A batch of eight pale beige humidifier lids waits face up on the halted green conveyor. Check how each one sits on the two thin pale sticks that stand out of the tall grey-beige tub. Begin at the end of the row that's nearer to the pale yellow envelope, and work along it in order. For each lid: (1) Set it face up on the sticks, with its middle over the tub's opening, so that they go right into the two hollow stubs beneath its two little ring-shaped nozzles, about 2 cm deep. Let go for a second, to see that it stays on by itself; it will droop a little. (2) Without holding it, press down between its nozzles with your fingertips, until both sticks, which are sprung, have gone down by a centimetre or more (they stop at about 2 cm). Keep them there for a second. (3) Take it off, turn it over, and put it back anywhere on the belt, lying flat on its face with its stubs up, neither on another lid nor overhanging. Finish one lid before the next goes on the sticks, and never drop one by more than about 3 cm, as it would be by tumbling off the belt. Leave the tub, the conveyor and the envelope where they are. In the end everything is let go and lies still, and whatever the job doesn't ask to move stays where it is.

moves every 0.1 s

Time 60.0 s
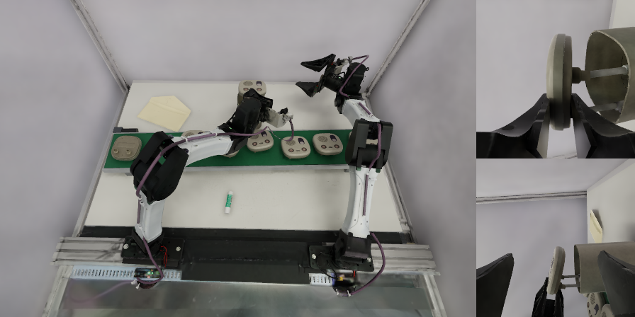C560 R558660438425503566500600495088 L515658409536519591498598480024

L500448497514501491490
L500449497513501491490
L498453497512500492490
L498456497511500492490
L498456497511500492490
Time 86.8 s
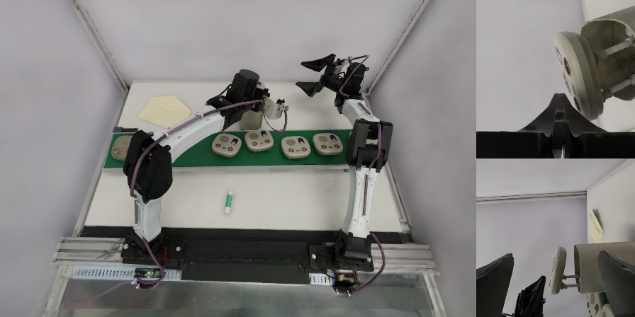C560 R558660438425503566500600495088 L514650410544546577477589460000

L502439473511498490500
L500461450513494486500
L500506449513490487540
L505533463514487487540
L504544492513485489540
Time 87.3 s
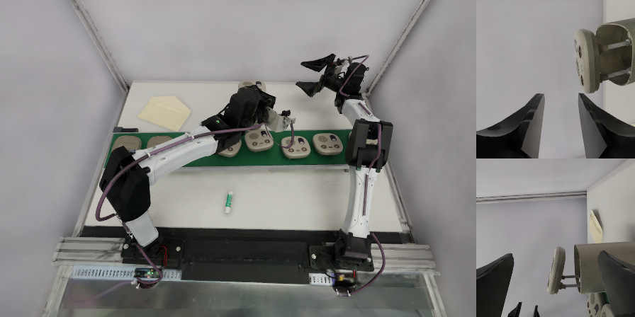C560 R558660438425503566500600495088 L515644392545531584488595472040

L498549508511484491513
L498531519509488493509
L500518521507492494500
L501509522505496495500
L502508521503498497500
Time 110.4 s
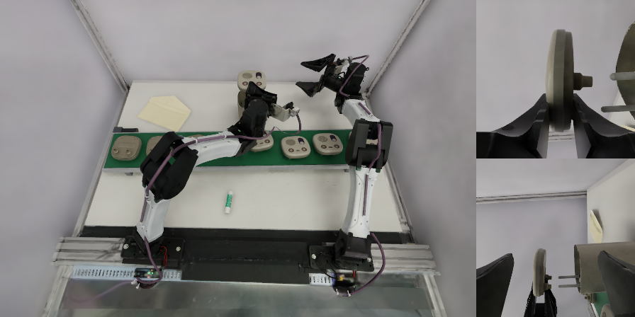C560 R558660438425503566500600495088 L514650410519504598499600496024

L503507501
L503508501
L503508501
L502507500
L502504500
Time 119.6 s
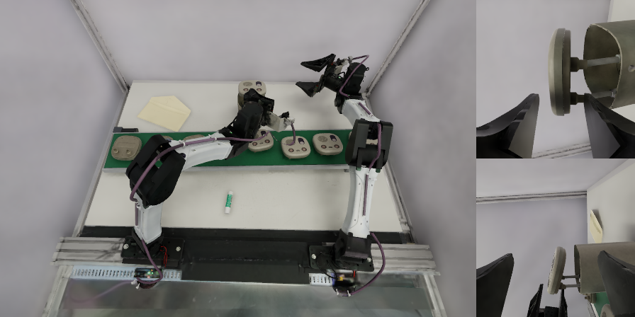C560 R558660438425503566500600495088 L515657405534520592498598480050

L505504520500503499500
L504503513
L504503507
L504501502499502500462
L505500500500502500462
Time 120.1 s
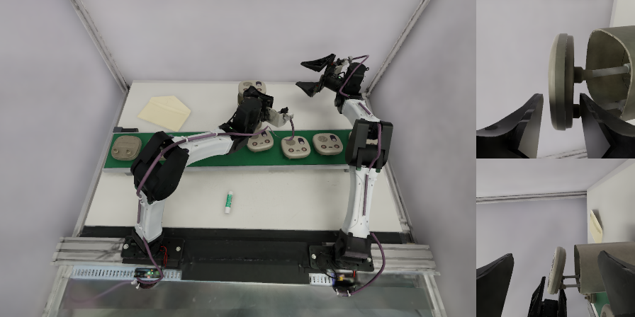C560 R558660438425503566500600495088 L515658409535520592498598480032

L504501500500502500471
L503500500500501501489
L503500500500501501489
L503500500500501500489
L503500500
L503500500
L502492499502501499490
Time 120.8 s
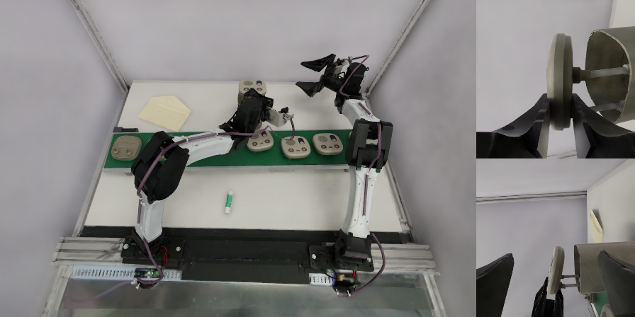C560 R558660438425503566500600495088 L515658410535520592498598479023

L502485498504501497490
L501473498507501494490
L501460497510501491490
L500454497512501491490
L499449496514501491490
L499451496514501491490
L499454496512501492490
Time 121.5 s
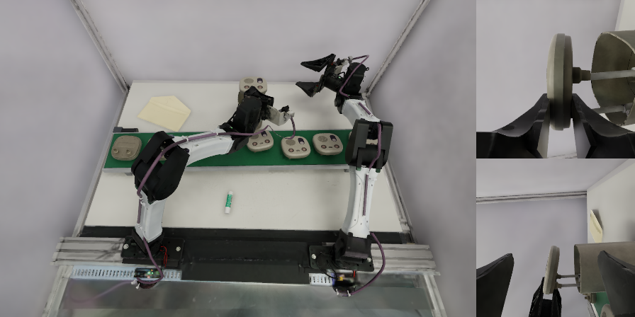C560 R558660438425503566500600495088 L516655410536516592501598483023

L498457496511501493490
L497460496510500494490
L498460495510500494490
L498460495510501493490
L497462496509500493490
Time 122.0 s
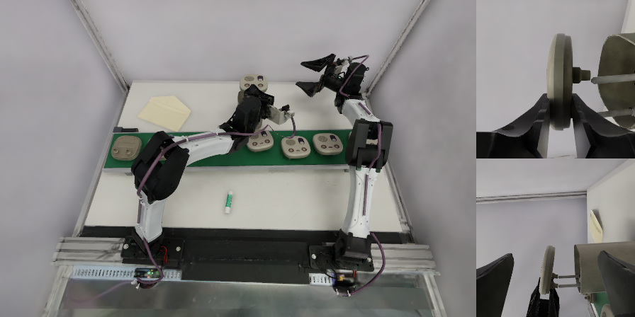C560 R558660438425503566500600495088 L516652410537512592502599487023

L496466496508500494490
L495478496504499496490
L496494498
L498510501497499502490
L500519502496499504490
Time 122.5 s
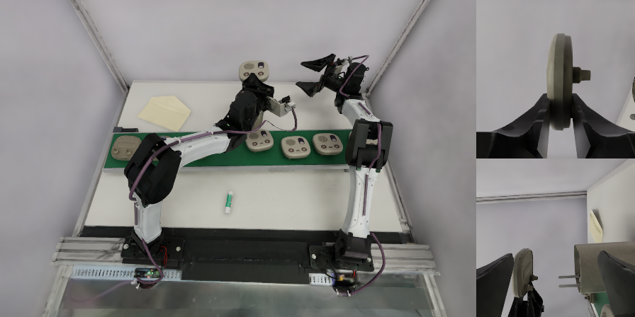C560 R558660438425503566500600495088 L515640409538500593509599496024

L500519502496499504490
L501519502496499504490
L501519502496499503490
L500517502496499503490
L500515502497500502490
L501513502497500502490
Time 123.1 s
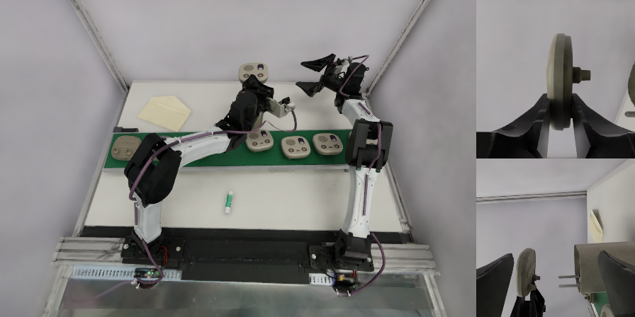C560 R558660438425503566500600495088 L515642409537503593507600494024

L501511501
L502509500
L500504500
hold
hold
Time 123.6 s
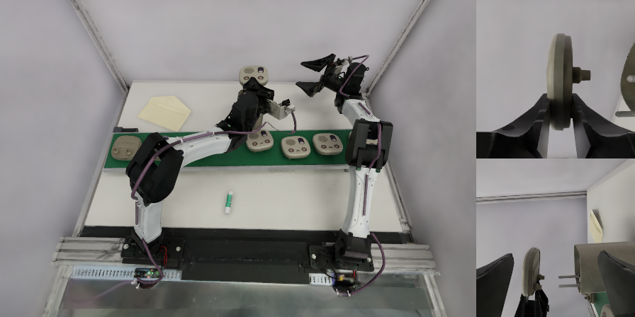C560 R558660438425503566500600495088 L515645409537506593506600492024

hold
hold
L501498500
L500497500
L500497500
L495491498497497494490
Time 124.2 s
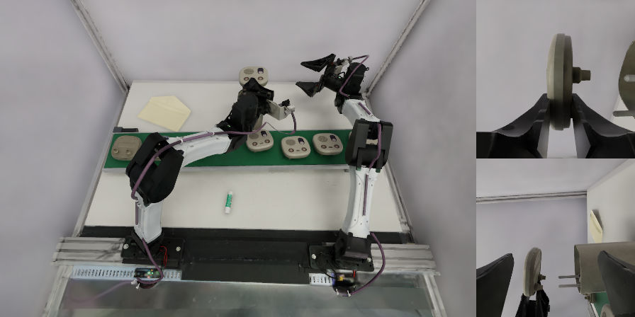C560 R558660438425503566500600495088 L515645409537506593506599491024

L489484495493493488490
L479476489484486474490
L468463484479479461490
L462451476478473447490
L457446469479469438490
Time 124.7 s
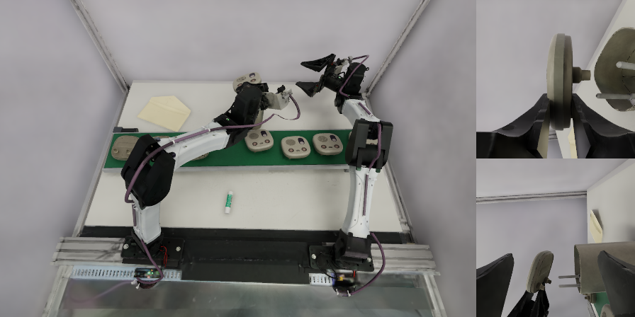C560 R558660438425503566500600495088 L509644406524518595539588473024

L457461465481466434490
L458482463481466433490
L462502461482465433490
L466513460484465433490
L467521458488464432490
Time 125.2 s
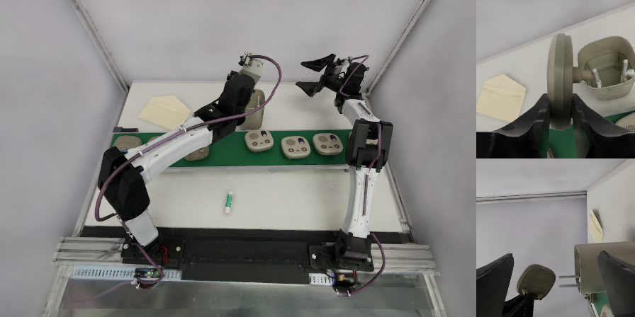C560 R558660438425503566500600495088 L496639395503528596596527489024

L468527456491463432490
L470531456494462432490
L472531457497461432490
L473532459500460432490
L472533460502458432490
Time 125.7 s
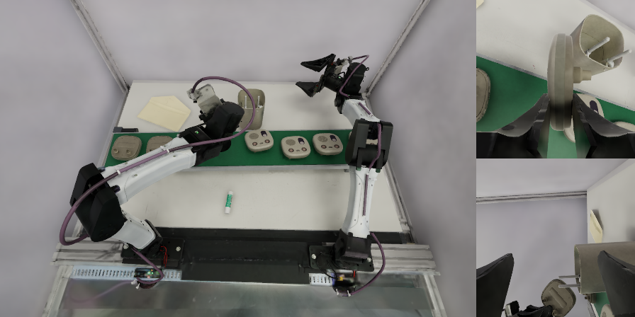C560 R558660438425503566500600495088 L487655379491540591584454529024

L475533466504459436490
L478533471505460440490
L488529486505468456490
L497524499505477472490
L501513509505485486490
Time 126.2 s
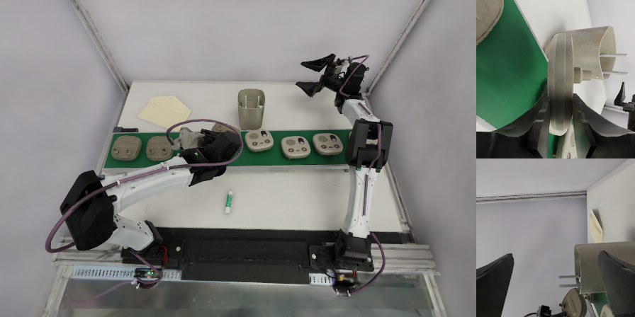C560 R558660438425503566500600495088 L485668370485546587532419549024

L502512511504489495490
L501510509503493499490
L500507508503494501490
L498502507503495502490
L496500505503495503490
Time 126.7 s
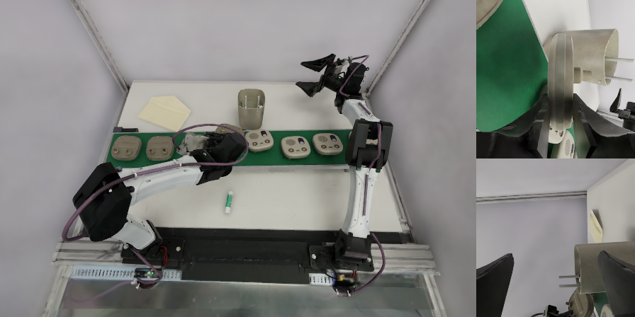C560 R558660438425503566500600495088 L487673372484547587526417550024

L494497503503496503490
L493496503503496503490
L493496502502496504490
L492497502502496504490
L493498501502496504490
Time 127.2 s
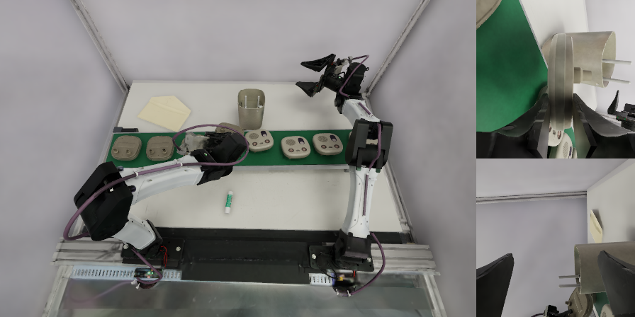C560 R558660438425503566500600495088 L487672373482545587525416548024

L495499501501497504490
L497500500500498503490
hold
L500497500
L502496501
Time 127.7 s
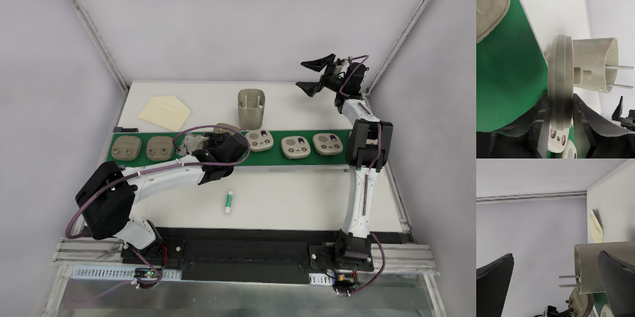C560 R558660438425503566500600495088 L485673373478544587527417549024

L502496501
L502498500
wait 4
L500508500
L500516500
L500526500
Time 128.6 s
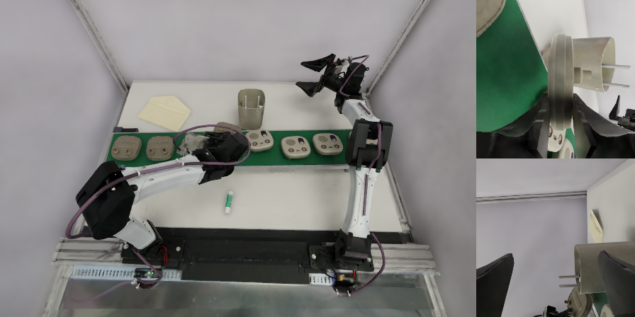C560 R558660438425503566500600495088 L486672373479544587526416548024

L499535500
R498499495506501494460 L497538497499501501522
R495499490511501488460 L497532496499501500522
R490498477523503475467 L498524495500500499519
R486487466536504464494 L498523493
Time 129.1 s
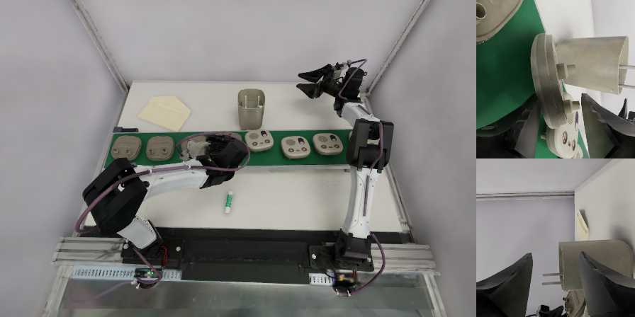C560 R558667434426508567511599499046 L486680373479543588525416547045

R481476456548503453500 L496525488
R477469453556501446500 L493525483
R476474451559500442500 L490520476
R479486450559500440500 L488517470498501503500
R482499449556500438500 L484504473499504503540
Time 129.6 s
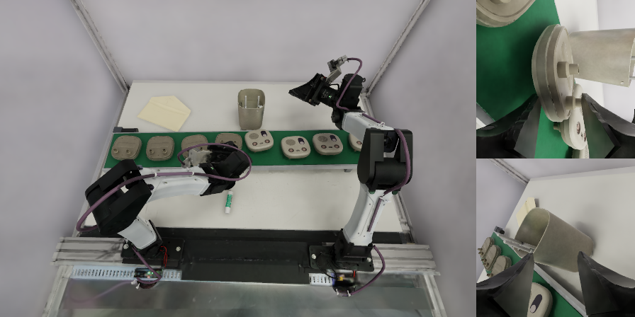C560 R548662412430512570560563550045 L488684367481543588525415547050

R485504449555500437500 L481490479502506502540
R486505447554500437500 L476464500507515498534
R486504444553499436500 L475448515510524496506
R487506441552498436500 L475442537512533494500
R488507440551498435500 L484439550514542492500
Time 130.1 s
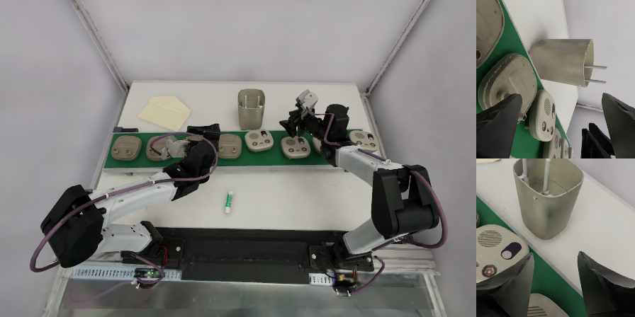C560 R539668386434518573569476568045 L474665373495533594519408533088

R490511438550497435500 L497455560514549493500
R491514436548497435500 L507468564513553493500
R492515436546497437500 L516474573513555490500
R494515437543497439500 L515473581515554486500
R495513463535500452500 L511479584515551485500
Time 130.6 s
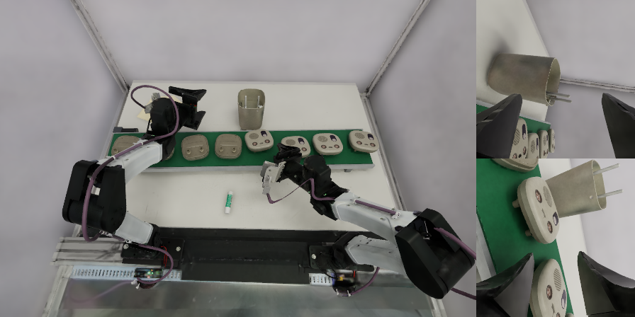C560 R530676356436524573515411543045 L466658406532524592516403520088

R495513488526503465500 L508487581515548486500
R498507511517507480500 L509492569513544487500
R500506517511507490500 L510493557511540488500
R497501515507505496500 L510490538509533490500
R493495514506503500500 L507492525506527492500
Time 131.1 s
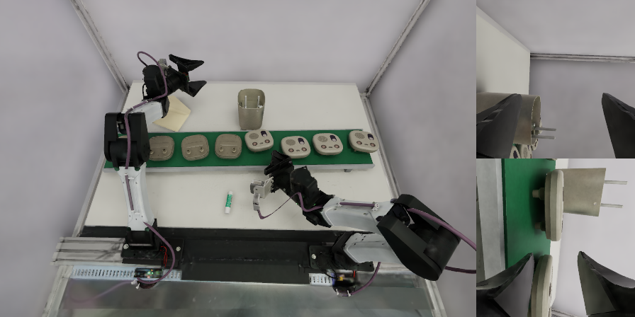C560 R529682356445528578492404528045 L465659441565506576503400505088

R493494511505502502500 L504498503503519496500
R493491508504501503500 L504498493502514498500
R494490506504501503500 L502501487501511500500
R495491505503501502500 L501501489501509500500
R496492504503501502500 L500501490502507501500
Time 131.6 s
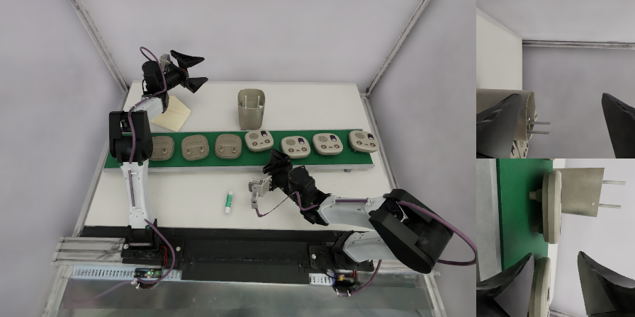C560 R528682358445526579492404526045 L466657443572503569500400504088

R496493504502501502500 L499503492502506501500
R496495503 L499505493501505501500
R498497502 L499504495501504501500
L500505497
L501505498
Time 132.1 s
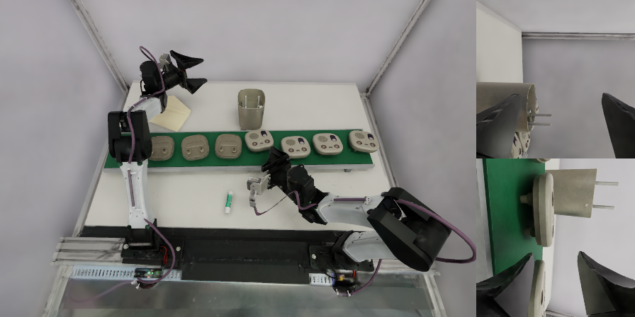C560 R527680359445524580494403524045 L466657441576502565500400503088

L501503500
hold
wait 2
R497506503
R494510506
R491514510501500501500
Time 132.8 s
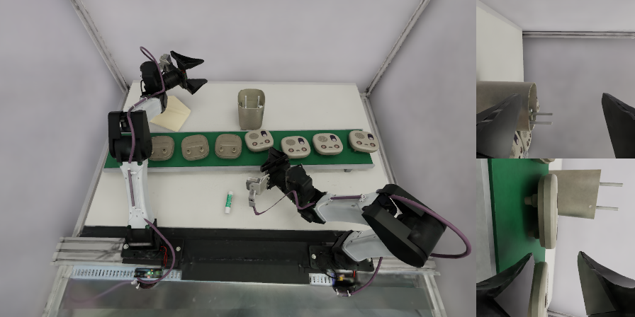C560 R526682359446525580493403525045 L466658441576502565501400503088

R490513511
R489508512503500503500
R488504513504500504500
R489499514504500504500
R490499515504500504500
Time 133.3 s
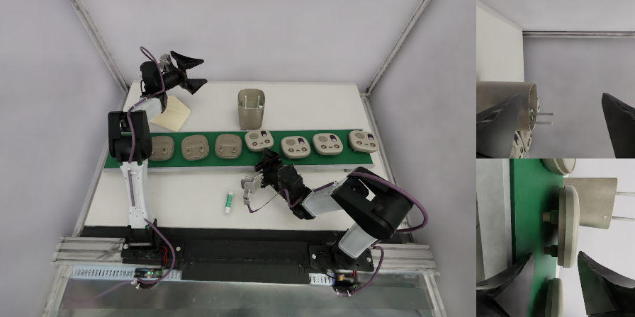C560 R522689364446525580493403525045 L466658441576502565501400503088

R493496516503500503500
R494496517502500503500
R496495517
R498497518
R498499518
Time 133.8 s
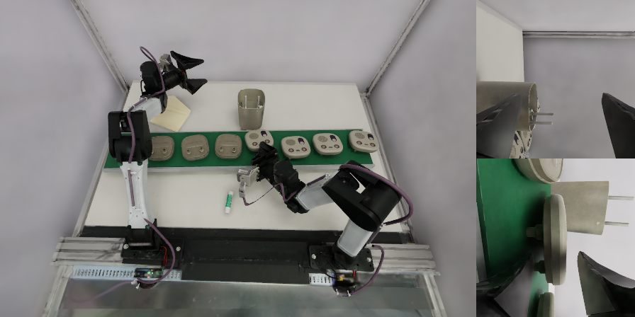C560 R519687370446520582496402522045 L466658441576502565501400503088

R497501517
R499503511
R501506506498498498500
R502508501497498497500
R502508501497498498500
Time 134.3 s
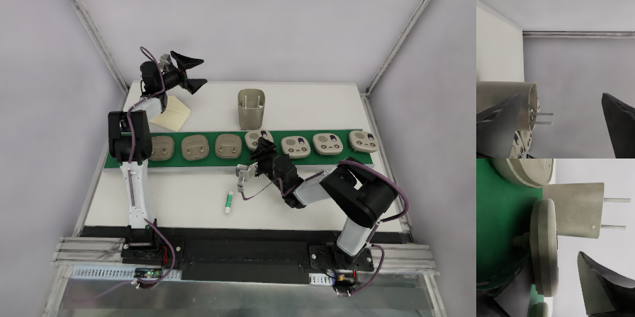C560 R518686373445519582498402521045 L466658441576502565501400503088

R502507501498499498500
R502506501498499498500
R502506501
R501505500
R500503500
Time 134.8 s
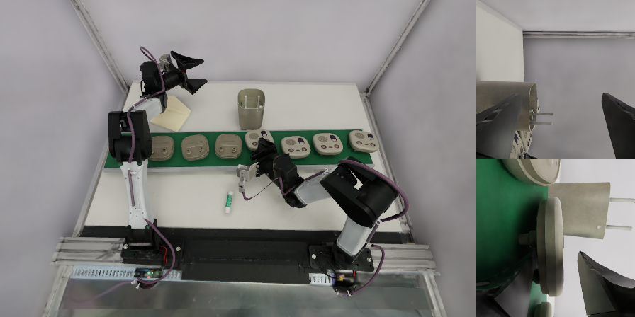C560 R519687373445521581496403523045 L466658441576503565501400503088

hold
hold
hold
hold
R500499500500500500467
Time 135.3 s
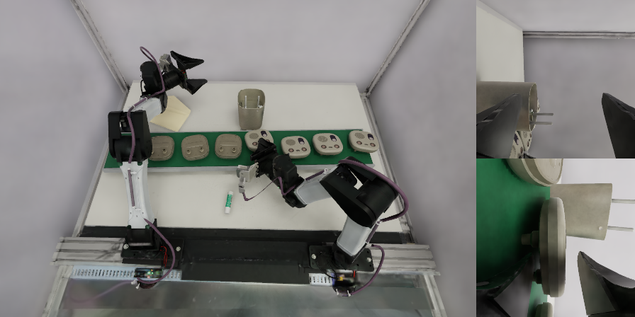C560 R518688373445522581495403523045 L466658441576503565501400503088

R500498500500500500467
R500497500500500500476
R500497500500500500489
R500486500500500500489
R501475500500500500489
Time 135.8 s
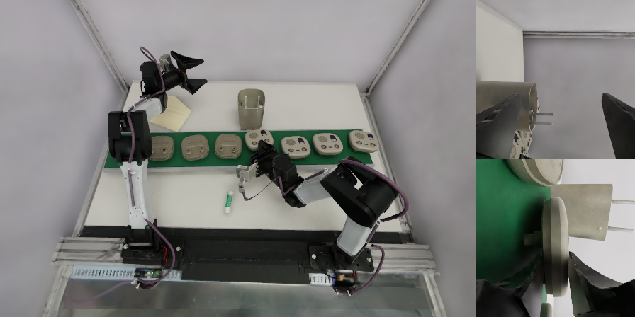C560 R518688373445523580494403524023 L466658441576503565501400503088

R501453500
R501432500
R499408504505503503490
R497396508507505504490
R498400515507508502490
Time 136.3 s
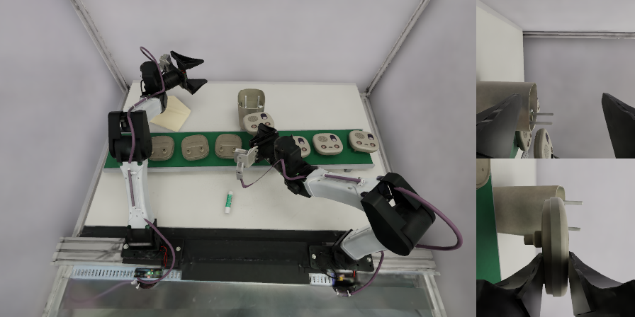C560 R516661376445519582497402521023 L466658441576503565501400503088

R500409520505510500490
R502424537505513498490
R504433550506514498490
R503457569506515497490
R507480583505516496490
